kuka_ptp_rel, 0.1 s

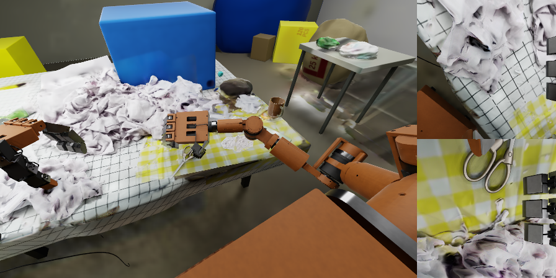R joints 137 -60 -124 -75 105 41 -91, 602 -216 45, 20 -38 -90, -98 -11 -17, 69, tips -131 -46 138, -170 -123 131, -148 -154 128, -123 -178 116. L joints -119 -80 -104 101 -65 -75 -144, 574 222 188, -35 1 -94, 94 4 -35, 110, tips -132 41 141, -203 167 114, -177 196 110, -148 221 102. Torso joints 444. Base. Head -29 43. Camera 74 -27 611, 64 -35 -68, -49 -87 -2

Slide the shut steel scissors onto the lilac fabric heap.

R: PTP_REL {A1 -0.72, A2 1.17, A3 0.42, A4 -1.33, A5 -0.45, A6 -0.47, A7 1.03}
R: GRIP(82.4)
R: SET_thumb({thumb_x 0.3, thumb_y 1.4, thumb_z 1.0})
R: SET_index({index_x -5.8, index_y -4.1, index_z -1.7})
R: SET_middle({middle_x -5.8, middle_y -4.4, middle_z -1.9})
R: SET_ring({ring_x -5.4, ring_y -4.3, ring_z -1.8})
L: GRIP(109.3)
